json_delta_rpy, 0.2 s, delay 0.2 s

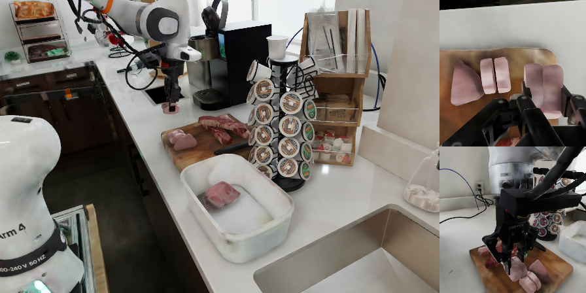R 428 390 140, -20 4 -98, 7 100 3, 32. Camera 199 -550 512, 34 80 -50, 90 -43 -8

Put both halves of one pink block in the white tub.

{"arm": {"position": {"x": -0.4, "y": -0.4, "z": 0.4}, "rotation": {"roll": -0.2, "pitch": -0.1, "yaw": 0.0}, "grip": 0.00}}
